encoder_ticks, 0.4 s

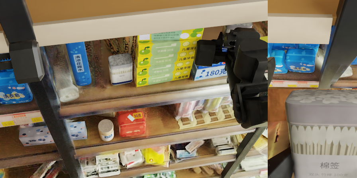R joints -1 101 38 51 13 2, 466 -274 132, 95 -24 -20, -24 -97 1, 53. L joints 0 69 73 -43 0 -1, 354 230 286, 78 0 -63, 1 -100 1, 85. Camera -33 45 731, 54 -8 -84, -15 -99 0
2040,3199,2482,2627,2197,2073,53,2045,2838,2883,1558,2043,2037,85

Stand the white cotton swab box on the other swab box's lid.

2044,3176,2464,2624,2200,2074,48,2045,2838,2883,1558,2043,2037,85
